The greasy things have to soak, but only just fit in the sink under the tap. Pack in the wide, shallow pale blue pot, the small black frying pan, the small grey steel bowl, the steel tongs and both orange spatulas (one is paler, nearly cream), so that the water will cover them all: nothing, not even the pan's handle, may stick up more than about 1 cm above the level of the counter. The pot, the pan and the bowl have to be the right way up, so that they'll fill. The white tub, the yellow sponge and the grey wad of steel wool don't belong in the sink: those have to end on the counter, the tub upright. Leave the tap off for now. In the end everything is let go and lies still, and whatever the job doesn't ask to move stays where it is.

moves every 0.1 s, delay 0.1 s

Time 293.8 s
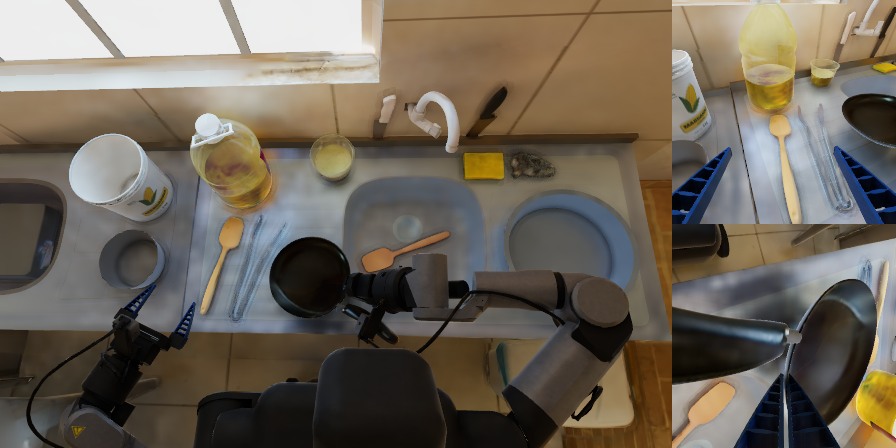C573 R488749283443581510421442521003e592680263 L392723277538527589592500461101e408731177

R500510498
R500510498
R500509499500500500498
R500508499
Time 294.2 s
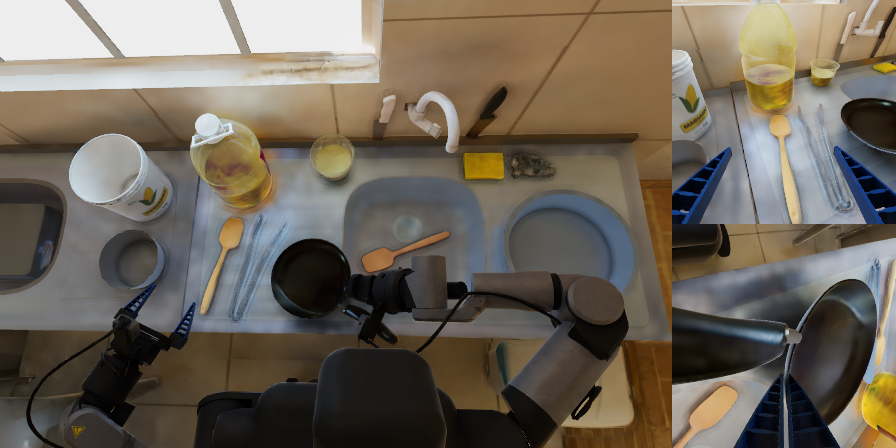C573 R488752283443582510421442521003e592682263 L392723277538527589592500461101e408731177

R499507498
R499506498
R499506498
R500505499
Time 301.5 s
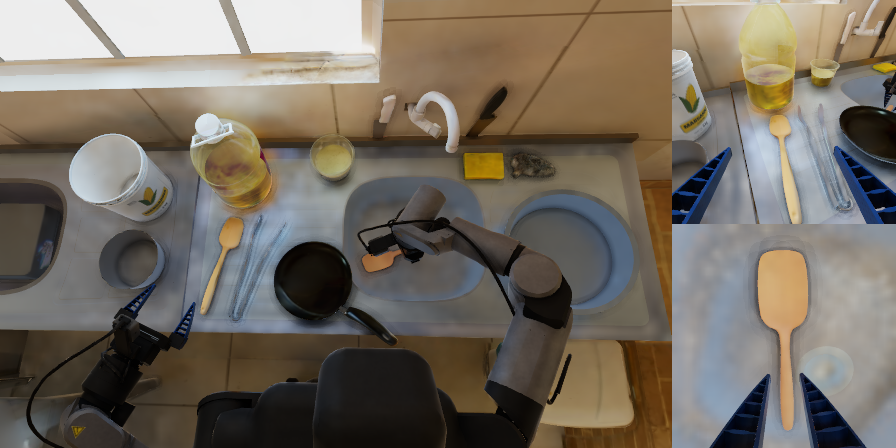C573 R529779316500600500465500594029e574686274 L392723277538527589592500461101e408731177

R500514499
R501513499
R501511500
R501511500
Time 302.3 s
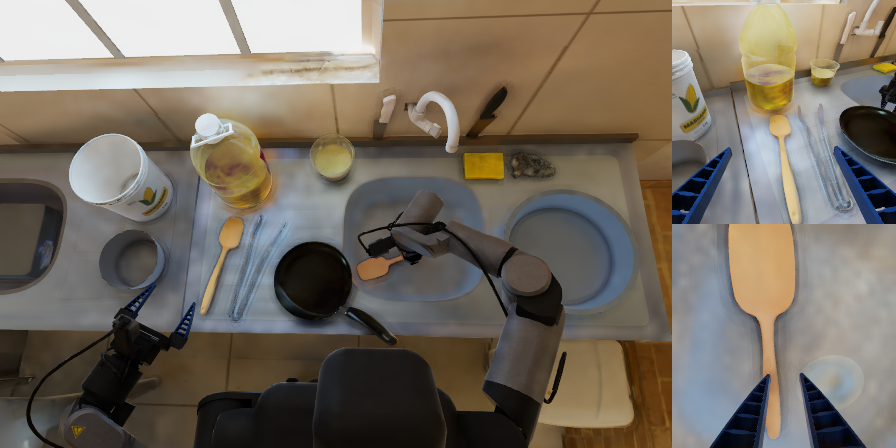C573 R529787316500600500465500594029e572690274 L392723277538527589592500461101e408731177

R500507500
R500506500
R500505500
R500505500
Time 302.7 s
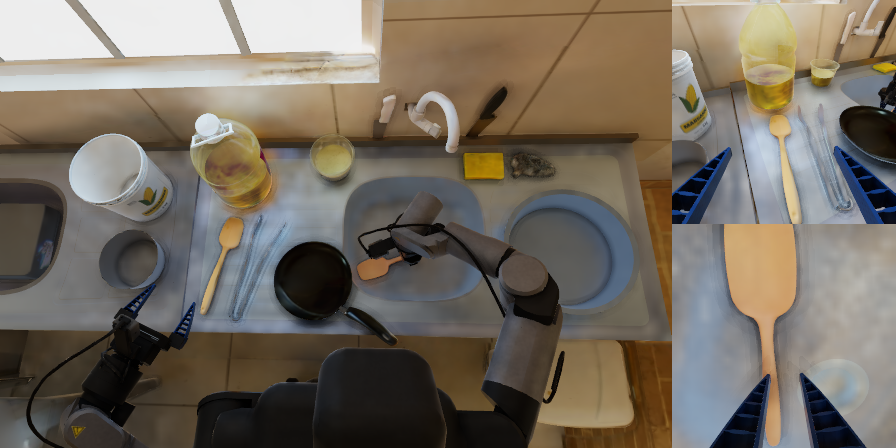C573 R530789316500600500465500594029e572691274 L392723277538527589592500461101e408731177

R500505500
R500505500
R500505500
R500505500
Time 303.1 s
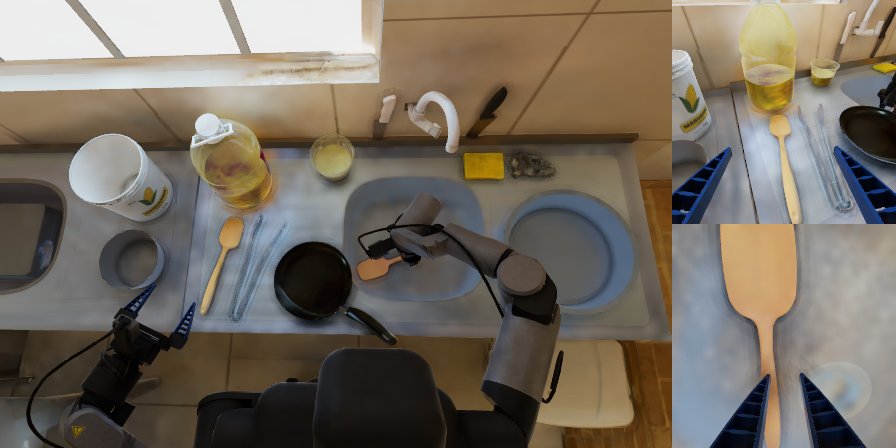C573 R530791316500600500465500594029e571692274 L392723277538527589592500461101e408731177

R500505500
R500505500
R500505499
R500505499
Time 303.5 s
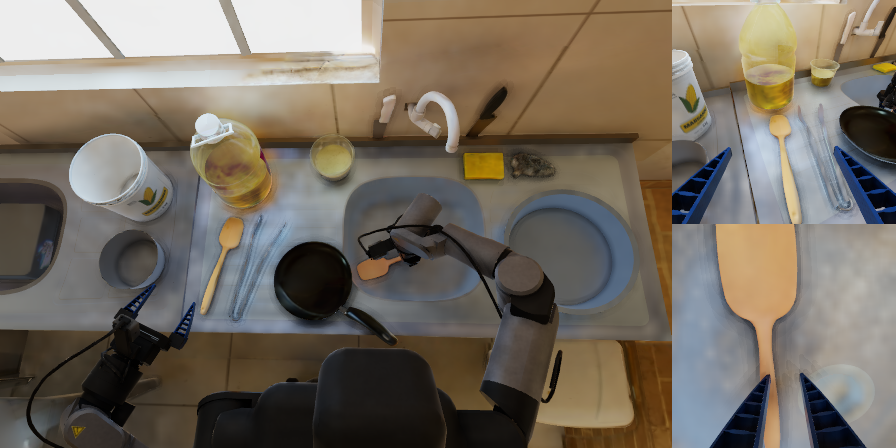C573 R529792316500600500465500594029e571693274 L392723277538527589592500461101e408731177

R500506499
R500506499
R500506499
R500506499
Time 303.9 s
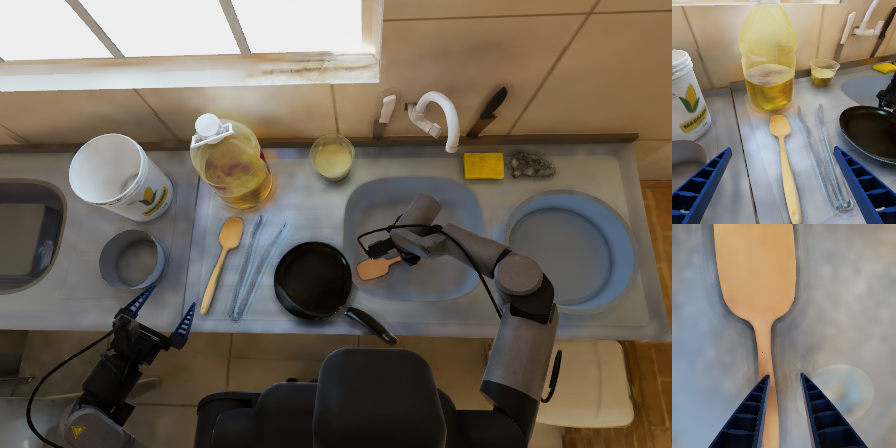C573 R529792317500600500465500594031e570693274 L392723277538527589592500461101e408731177

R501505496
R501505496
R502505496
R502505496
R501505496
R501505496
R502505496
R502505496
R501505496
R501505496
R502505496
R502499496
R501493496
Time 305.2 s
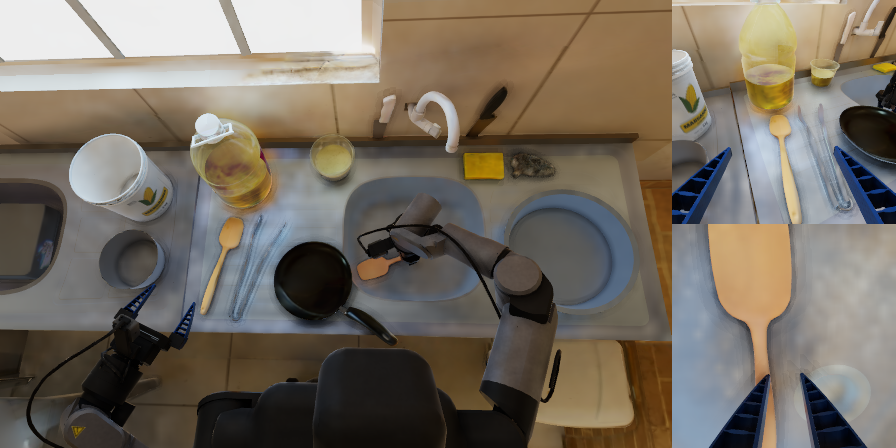C573 R529792317499600501465499594030e570693274 L392723277538527589592500461101e408731177

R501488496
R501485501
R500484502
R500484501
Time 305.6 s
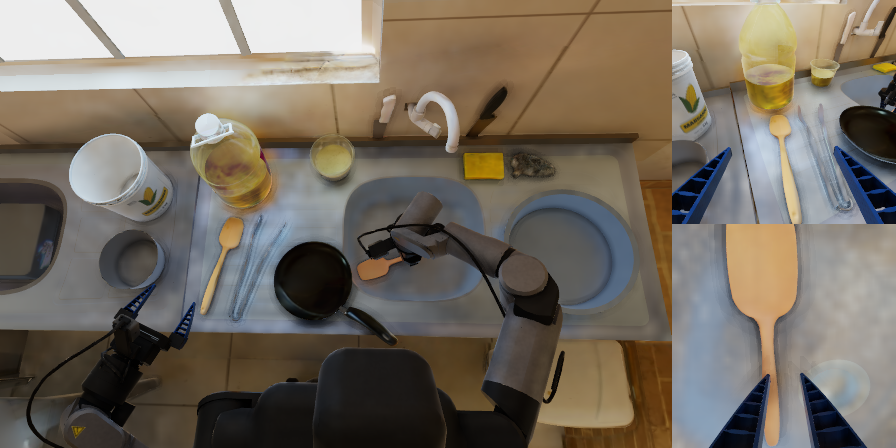C573 R530788316500600500465500594030e572691274 L392723277538527589592500461101e408731177

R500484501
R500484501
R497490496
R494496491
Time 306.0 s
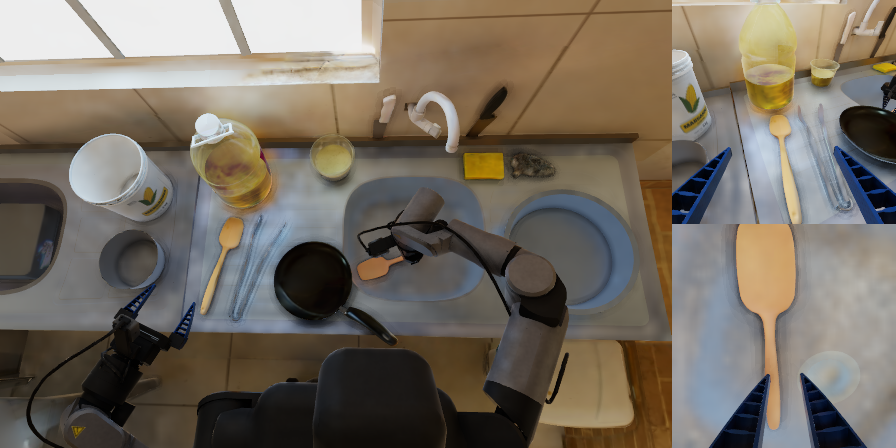C573 R529783315500600500465500594030e573688274 L392723277538527589592500461101e408731177

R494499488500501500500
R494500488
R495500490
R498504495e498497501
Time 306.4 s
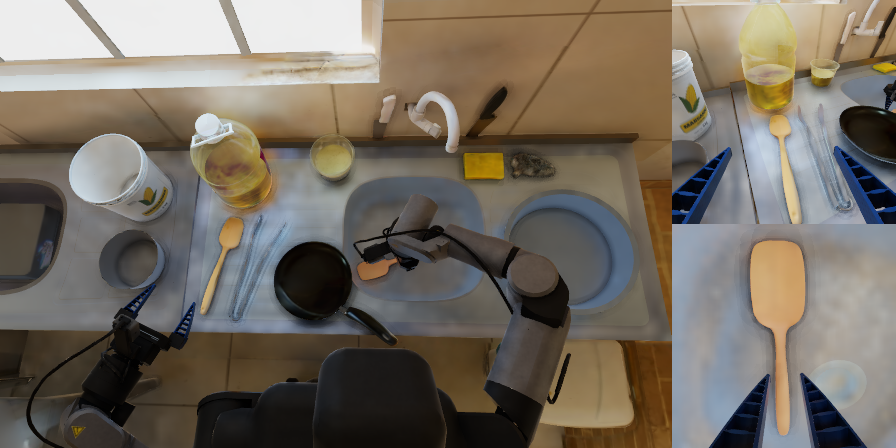C573 R526782311500600500466500594030e574687274 L392723277538527589592500461101e408731177

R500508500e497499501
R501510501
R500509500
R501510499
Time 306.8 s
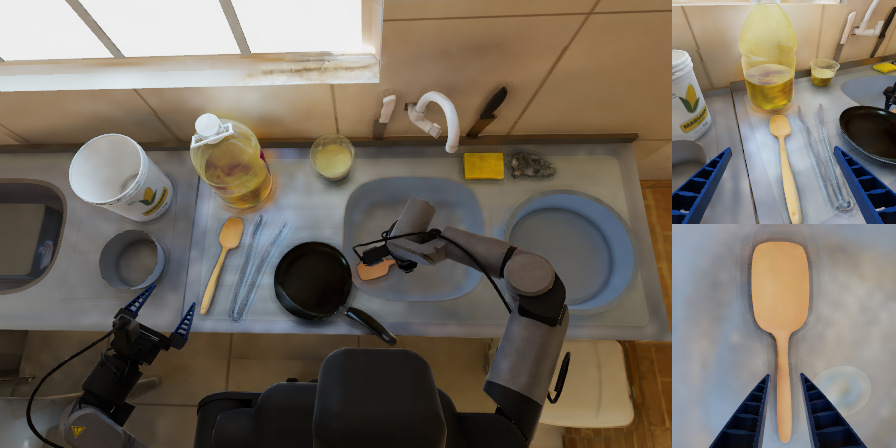C573 R526785310500600500466500594030e573687274 L392723277538527589592500461101e408731177

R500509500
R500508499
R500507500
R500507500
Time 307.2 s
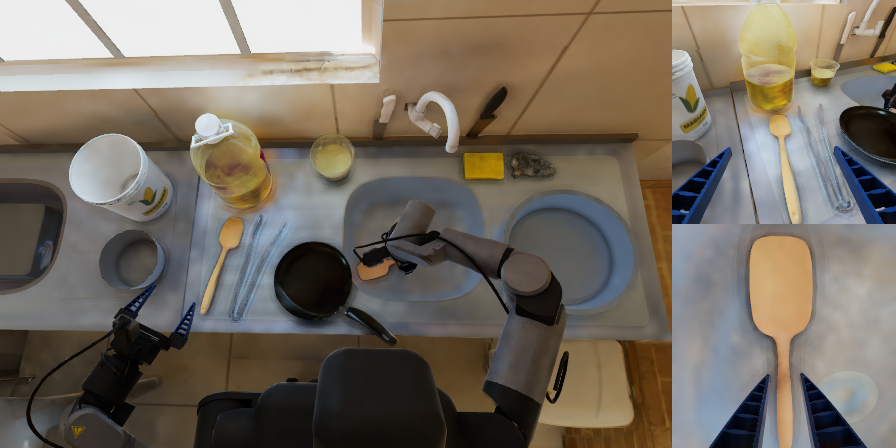C573 R526788310500600500466500594030e572689274 L392723277538527589592500461101e408731177

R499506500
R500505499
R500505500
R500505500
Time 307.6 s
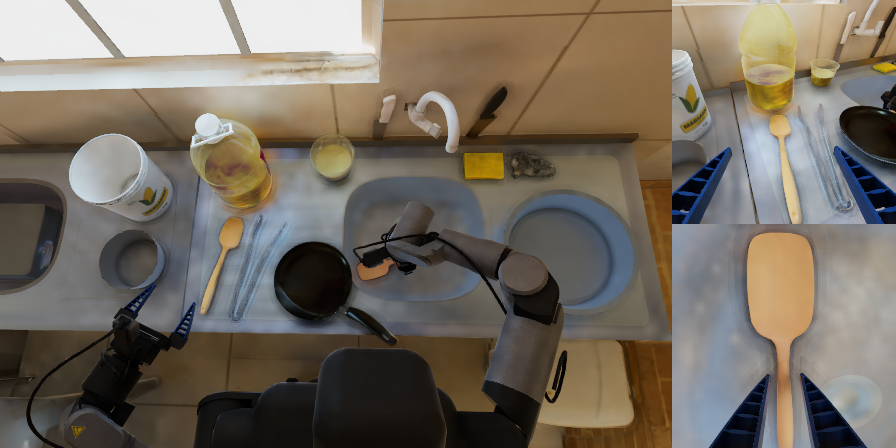C573 R526790310500600500466500594030e572690274 L392723277538527589592500461101e408731177

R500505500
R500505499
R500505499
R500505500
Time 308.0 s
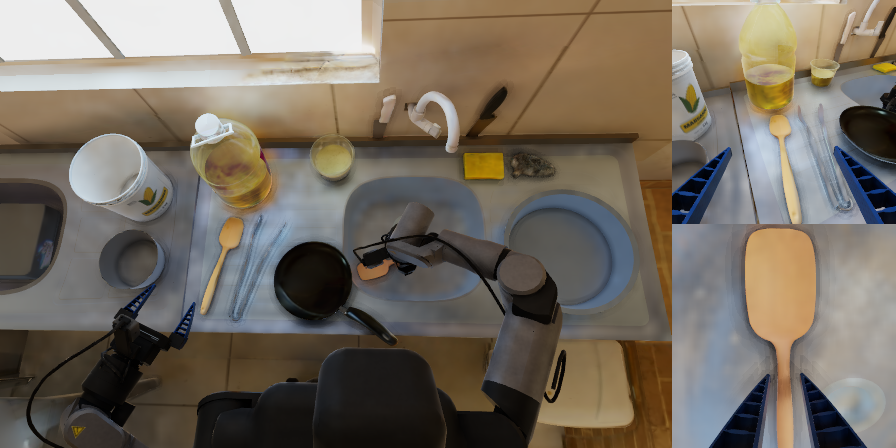C573 R526791310500600500466500594030e571691274 L392723277538527589592500461101e408731177

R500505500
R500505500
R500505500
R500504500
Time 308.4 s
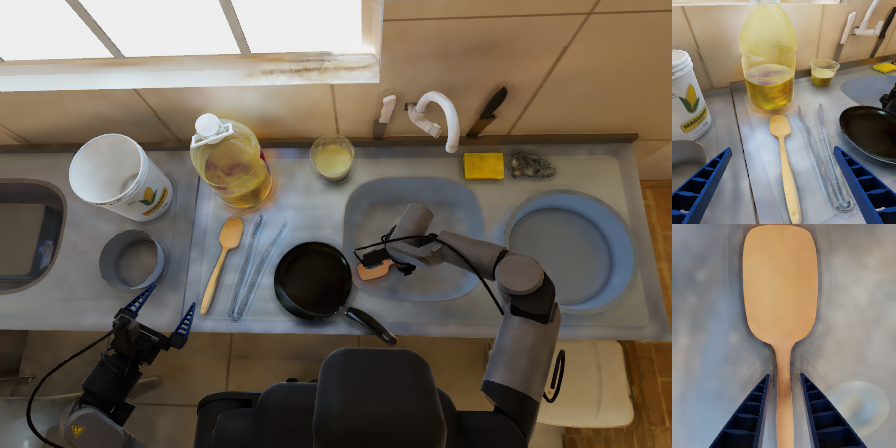C573 R526793310500600500466500594030e571692274 L392723277538527589592500461101e408731177

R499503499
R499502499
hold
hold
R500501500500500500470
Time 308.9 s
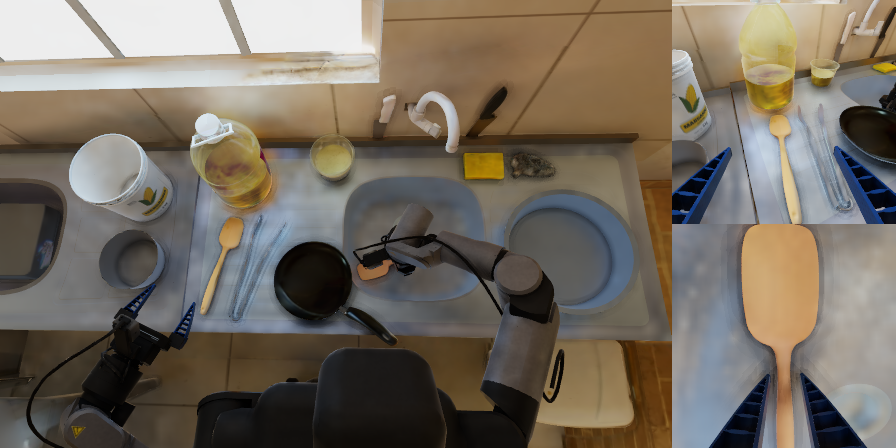C573 R526794310500600500466500594030e571692274 L392723277538527589592500461101e408731177

R500501500500500500470
R500500500500500500483
R500500500500500500483
R500500500500500500483
R501494501
R502489501
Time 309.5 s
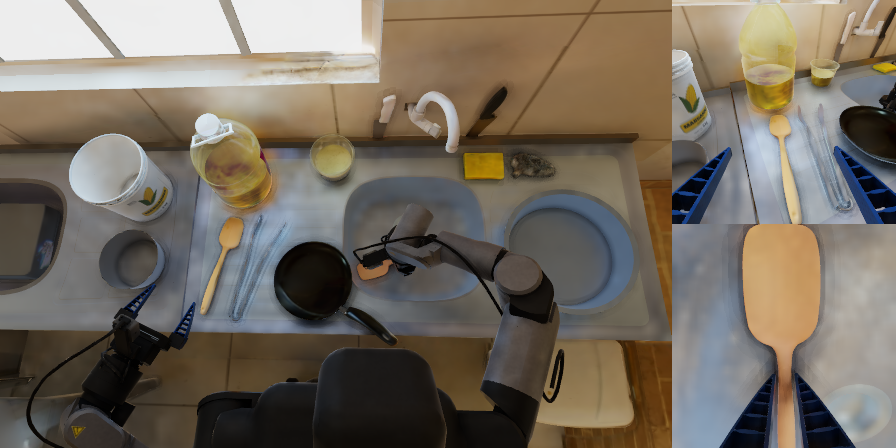C573 R526794310500600500466500594018e571692274 L392723277538527589592500461101e408731177

R503484503
R502483504
R502482504
R502482503
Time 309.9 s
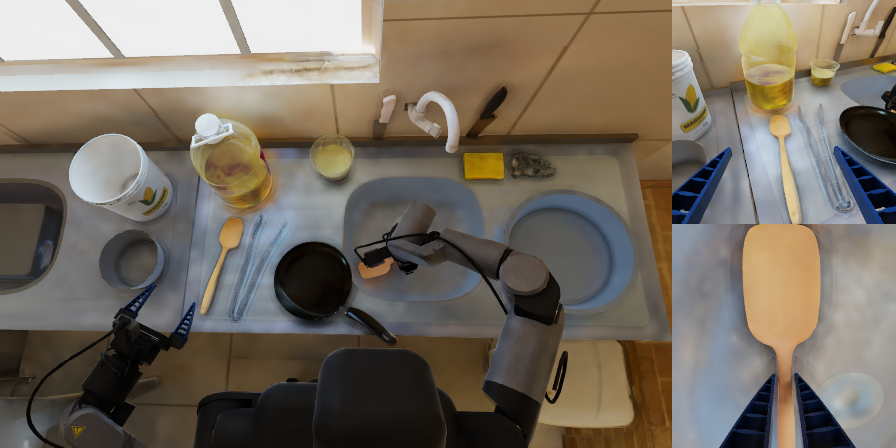C573 R527789310500600500466500594018e572689274 L392723277538527589592500461101e408731177

R503483503
R502483503
R502488503
R500493502
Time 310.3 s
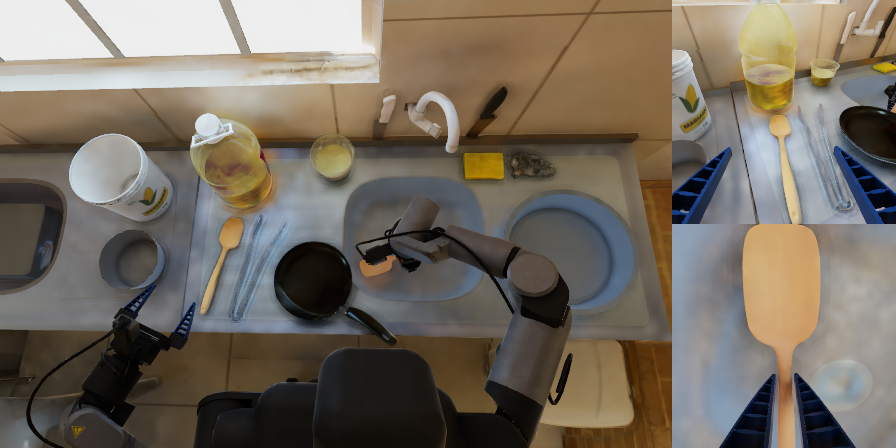C573 R528783311500600500466500594018e574686274 L392723277538527589592500461101e408731177

R500497501
R500497501
R500497501
R500497501
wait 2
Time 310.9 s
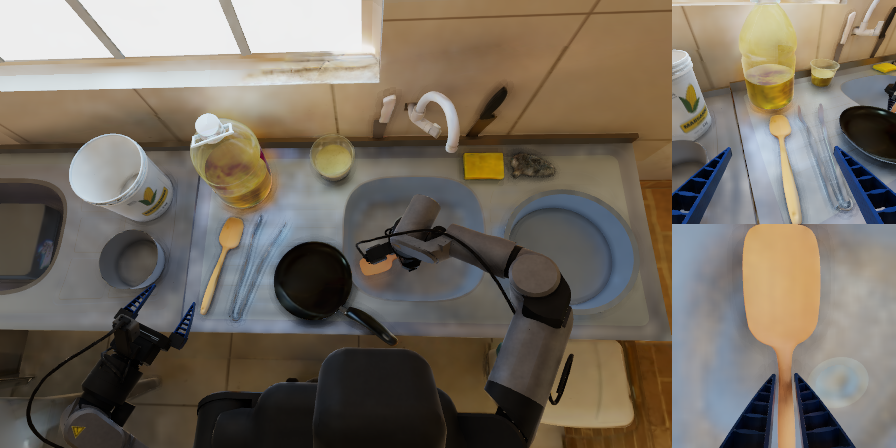C573 R528782311500600500466500594018e574685274 L392723277538527589592500461101e408731177

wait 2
R505494503501500499490e502494500
R517478508502500497490e507480498
R533457514503500495490e514462495
R543439516505500494490e519449489
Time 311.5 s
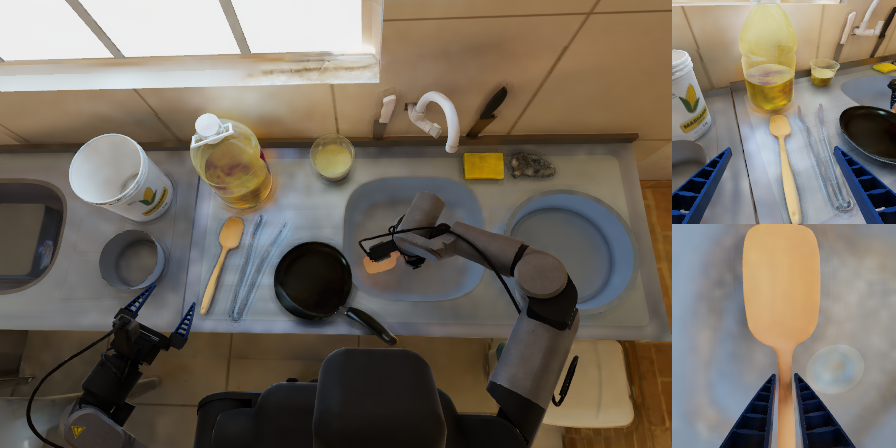C573 R533776312502600501466500594018e577679273 L392723277538527589592500461101e408731177

R547430512506502494490e522444481
R543431504505503495490e522447476
R536438498503503497490e520456473
R526452494502502499490e517467475
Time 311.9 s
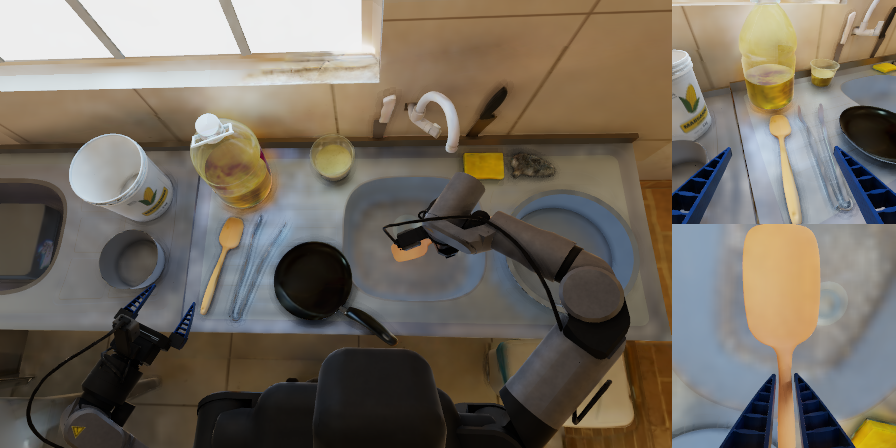C573 R550749314510599506468498595018e585660265 L392723277538527589592500461101e408731177

R516471495e512481482
R507489498e506492492
R502498499
hold
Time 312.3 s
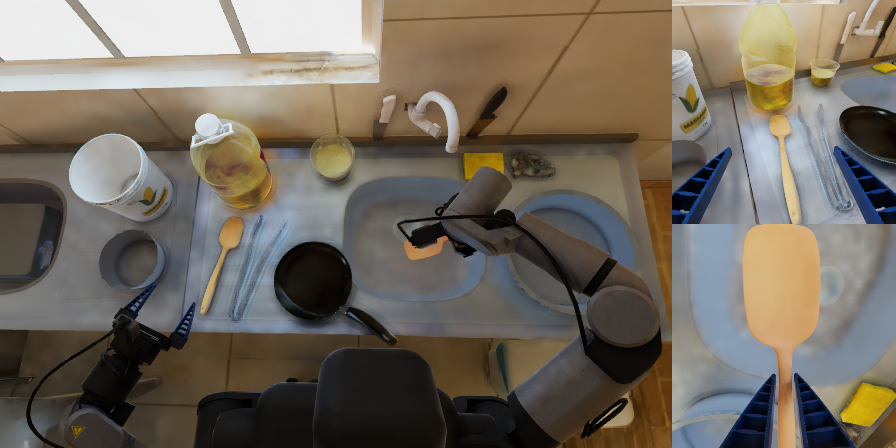C573 R555739312510599507470496595018e588652259 L392723277538527589592500461101e408731177

hold
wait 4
R505500502501501501490e505501497
R518499504502501502490e514504491
R537499505502500502490e525508483
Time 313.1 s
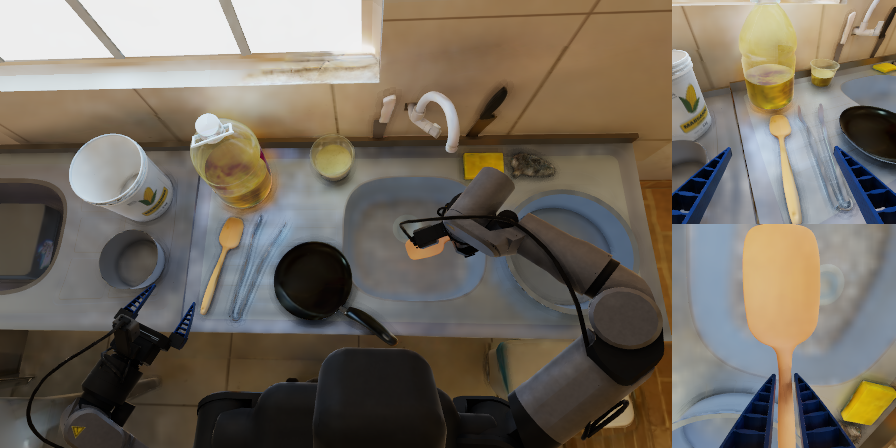C573 R558739313510599508470495595018e591652257 L392723277538527589592500461101e408731177

R555499504503501502490e534511473
R573498501504503500490e538513464
R586496493505504498490e538512455
R594494484505504496490e535509449
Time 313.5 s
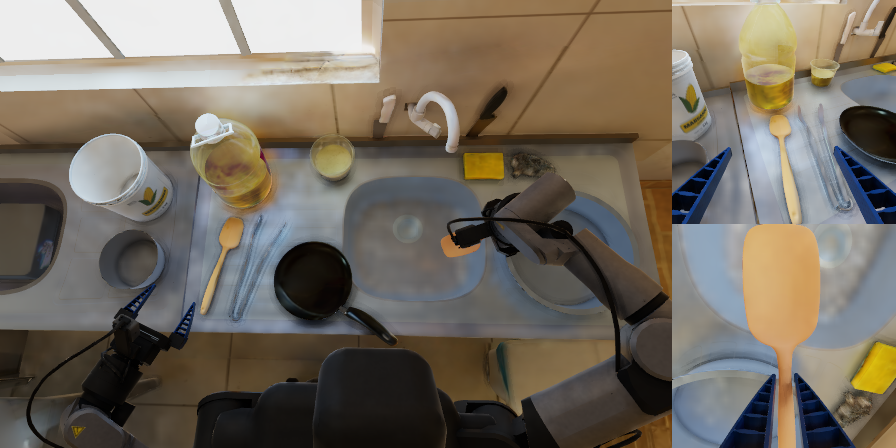C573 R582737313509599514470490595018e603656245 L392723277538527589592500461101e408731177

R596492474504504494490e528506446
R591490467503505493490e521504448
R579489465501505492490e513501455
R561490469500504493490e507499465
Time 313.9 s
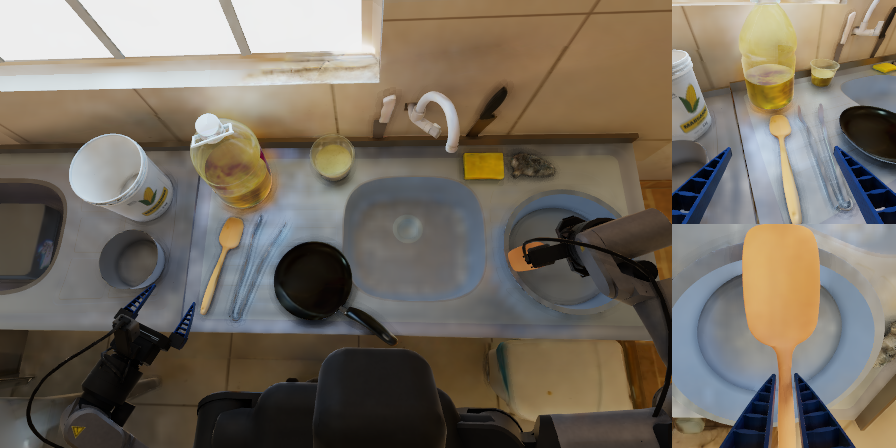C573 R619733301519596518473487595018e613659224 L392723277538527589592500461101e408731177

R537493480500503495490e503499478
R515497491e501499491
R503499498
hold
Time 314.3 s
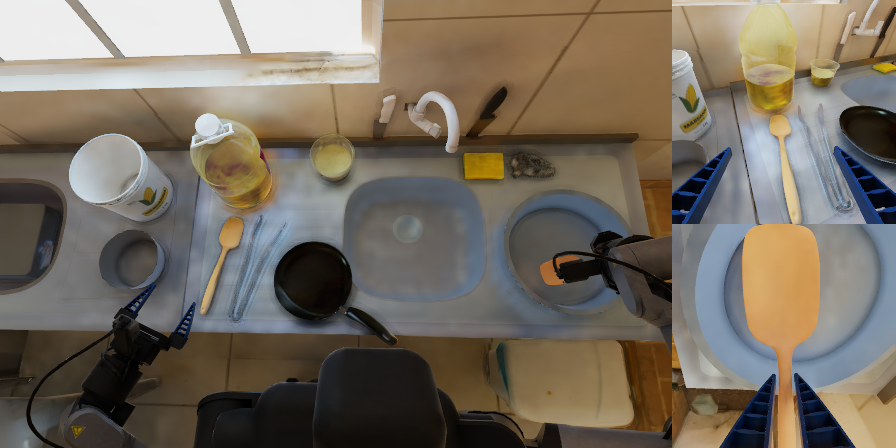C573 R632731294525595517476489596018e614658216 L392723277538527589592500461101e408731177

hold
hold
R500506500
R500512500
R500516499
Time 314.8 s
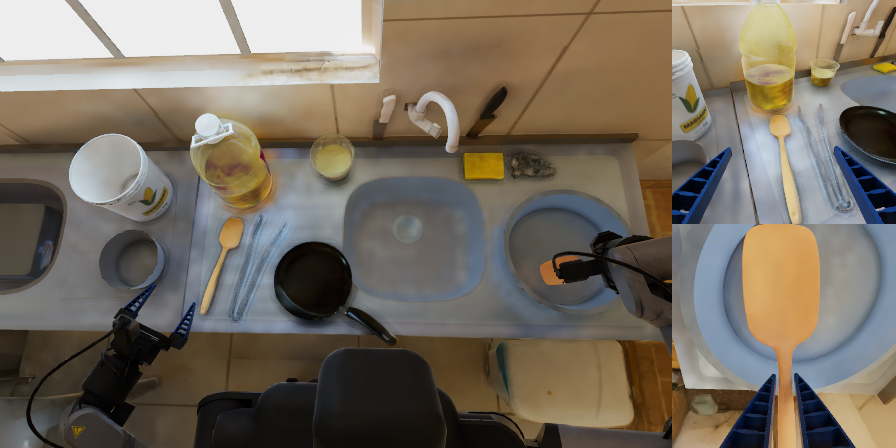C573 R632732294525595517476489596018e614658216 L392723277538527589592500461101e408731177

R500516499
R499516499500499501490
R499516500
R499515499
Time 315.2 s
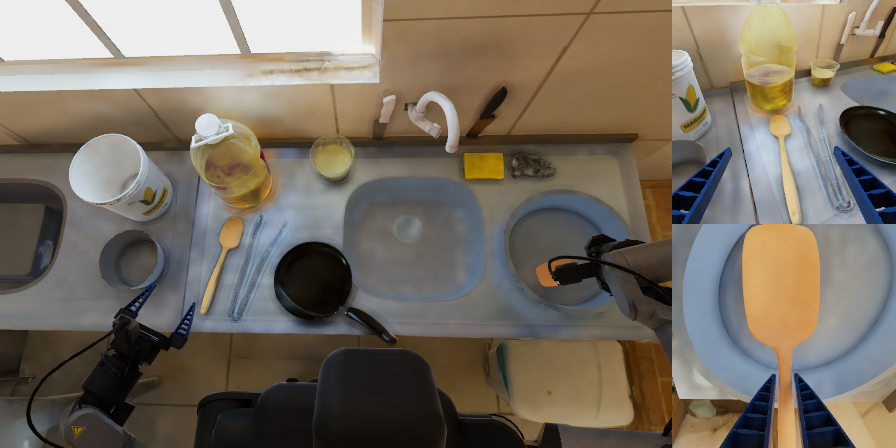C573 R633738294525595518476488596018e614659216 L392723277538527589592500461101e408731177

R499511499
R499510500
R499511500
R499511500
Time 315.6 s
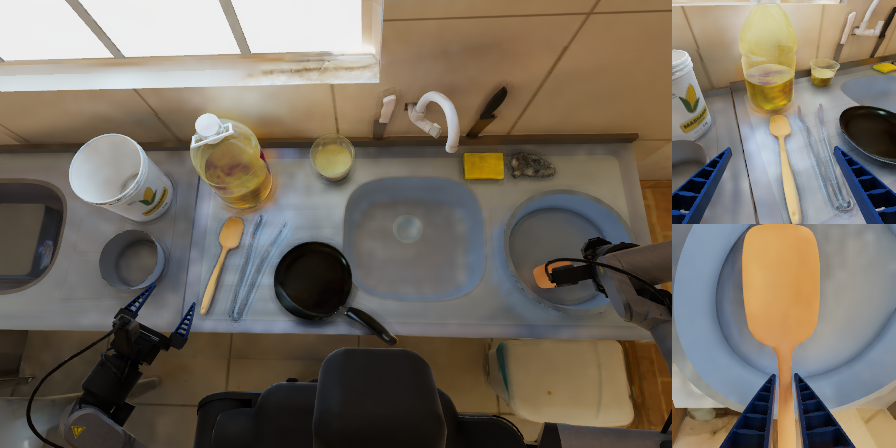C573 R633742294524595518476488596018e614659217 L392723277538527589592500461101e408731177

R499510500
R499509500
R499508500
R499507500
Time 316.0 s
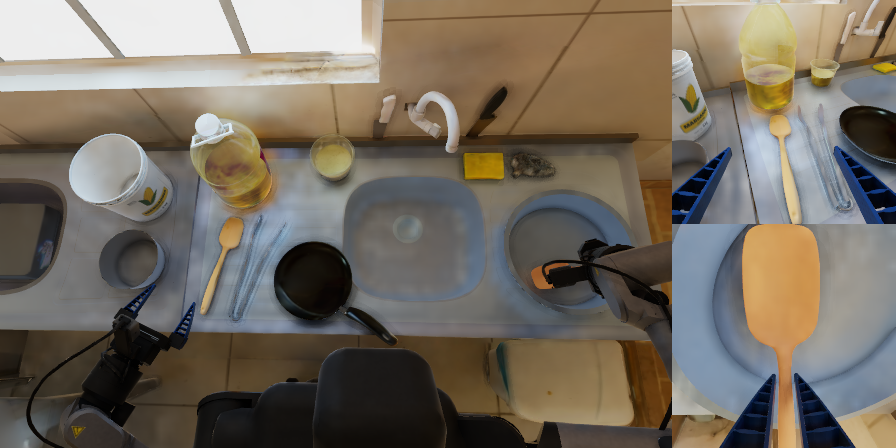C573 R633746293524595518476488596018e614660218 L392723277538527589592500461101e408731177

R499507500
R499507500
R498506500
R498505500
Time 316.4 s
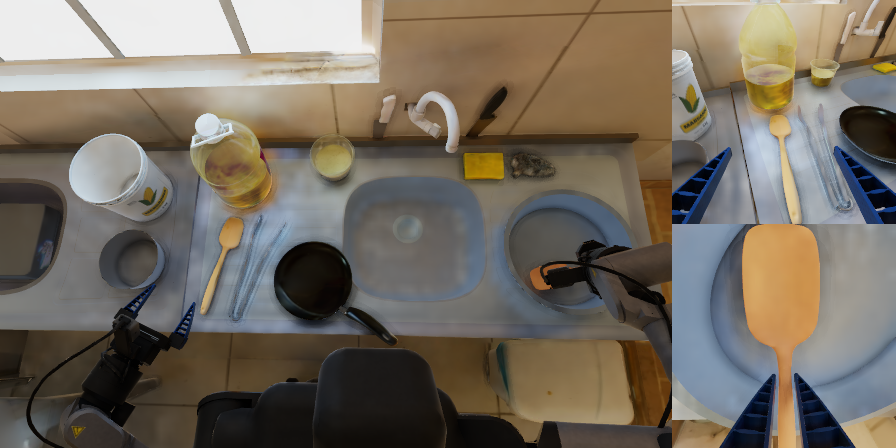C573 R633748293525595518476488596018e614660218 L392723277538527589592500461101e408731177

R499505500
R499506500
R499506501
R499505501
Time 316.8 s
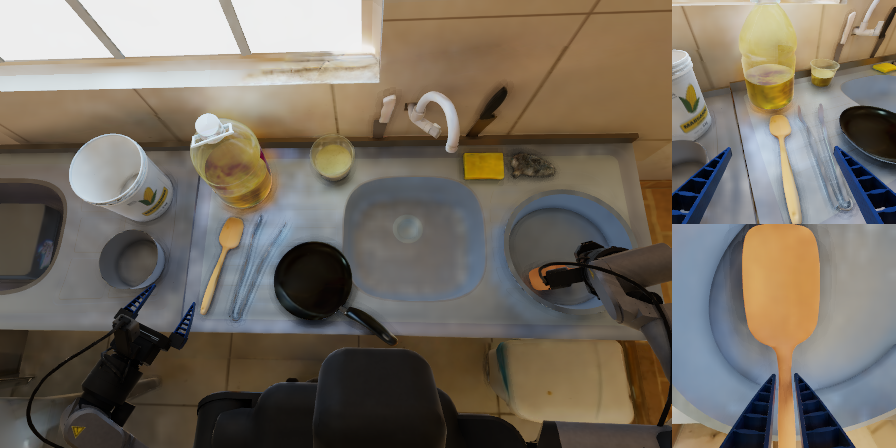C573 R633750293524595518476488596018e614660218 L392723277538527589592500461101e408731177

R499505500
R500505500
R499505500
R499505501
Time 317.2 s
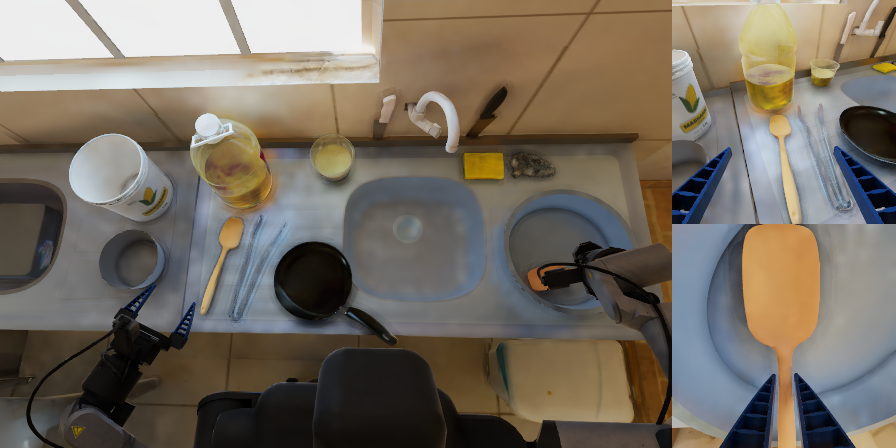C573 R633751293524595518476488596018e614660219 L392723277538527589592500461101e408731177

R499505500
R500503500
hold
hold
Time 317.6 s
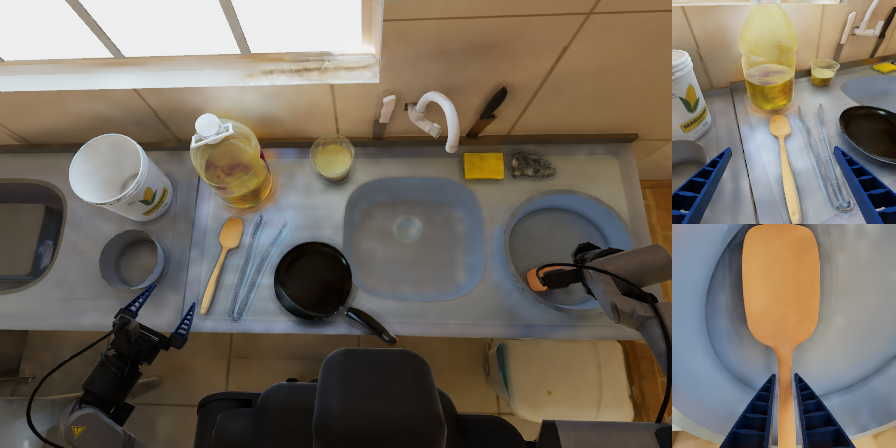C573 R633752293524595518475488596018e614661219 L392723277538527589592500461101e408731177

hold
hold
R499501501500500500515
R500501500500500500515
R500500500500500500511
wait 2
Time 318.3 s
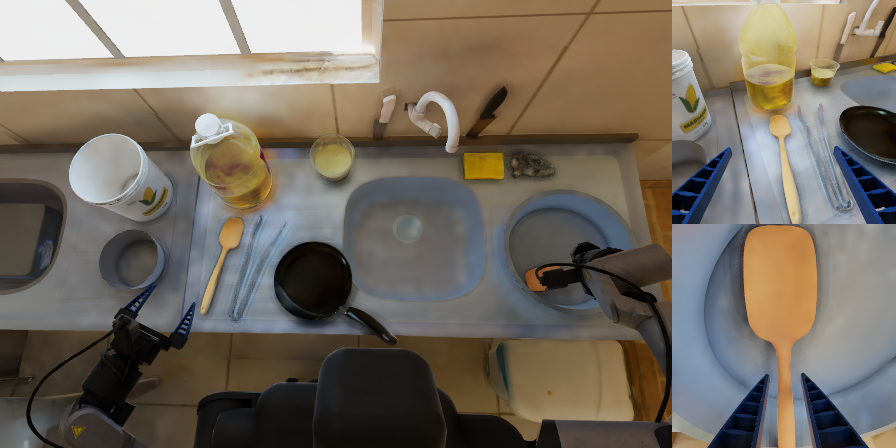C573 R632753294524595518475488596032e614661220 L392723277538527589592500461101e408731177

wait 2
R500494500
R500488499
R500484501
R499484501
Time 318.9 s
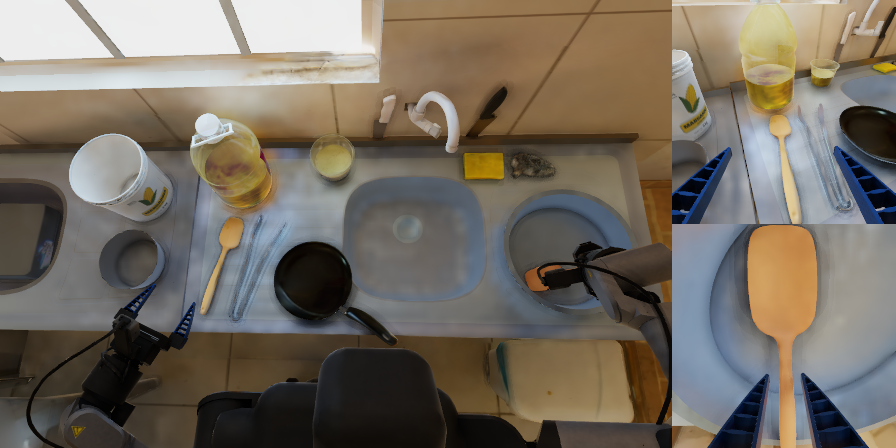C573 R633751293525595517476489596032e614660219 L392723277538527589592500461101e408731177

R499484501500500501500
R499484501
R501485501
R501489496502499503500
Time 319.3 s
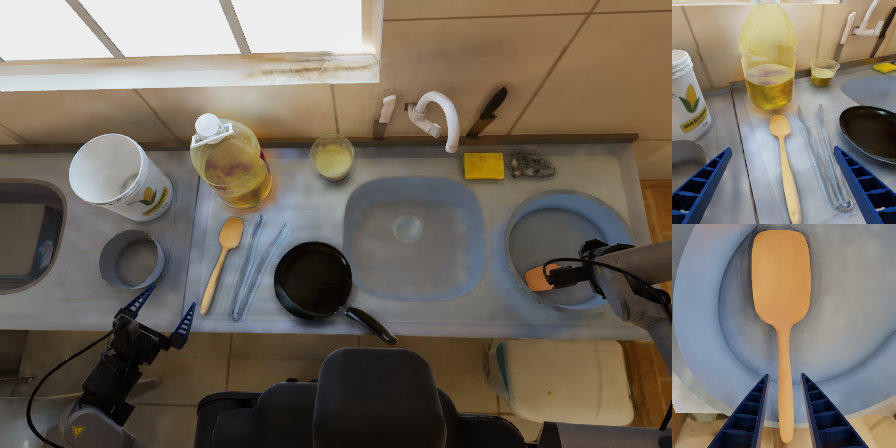C573 R632744293524596516476490596032e614659217 L392723277538527589592500461101e408731177

R502492491502499506500
R504493488502499507500
R504493488503499506500
R504493489502500505500
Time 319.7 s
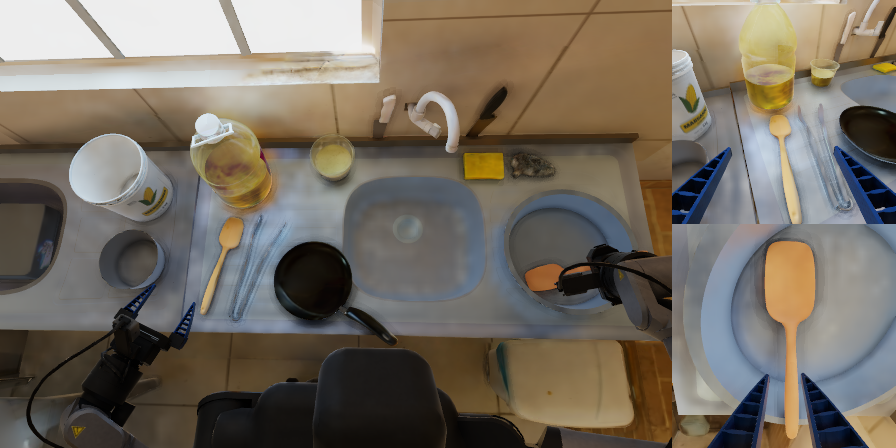C573 R632741290517597519474486596032e614659212 L392723277538527589592500461101e408731177

R502496488502499506500
R503499487502499506500
R505500486502500506500
R504500487502499507500
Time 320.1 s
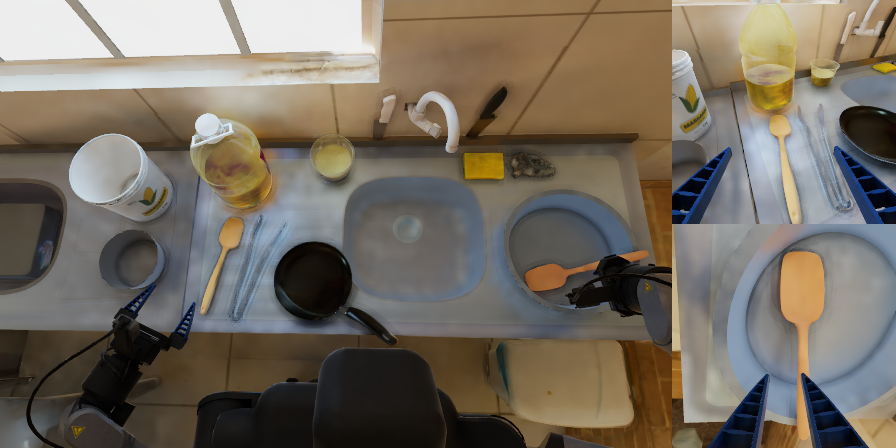C573 R633740284507597522474480594032e614658205 L392723277538527589592500461101e408731177

R504499489502500506500
R504499489502500505500
R503500489502499505500
R504500489501500505500
